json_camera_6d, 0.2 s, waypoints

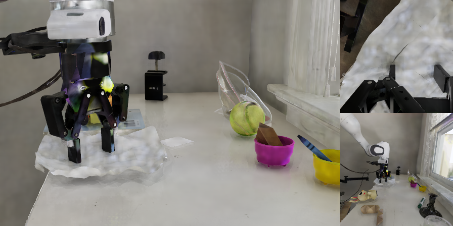R -116 58 639, 2 97 23, 67 -18 72, 59. Camera 220, 0 -97 -23
{"arm": {"position": [-0.116, 0.058, 0.639], "rotation": [-0.742, -0.140, 0.655, 0.670, -0.183, 0.719], "gripper": 0.059}}

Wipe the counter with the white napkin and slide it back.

{"arm": {"position": [-0.104, 0.062, 0.652], "rotation": [-0.740, -0.155, 0.654, 0.672, -0.169, 0.721], "gripper": 0.058}}
